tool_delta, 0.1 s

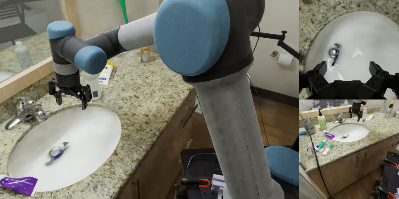R -281 545 658, -10 99 2, 98 10 -17, 85. Camera 631, 0 62 79, 100 0 0

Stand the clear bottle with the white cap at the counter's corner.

R575489454494500500501
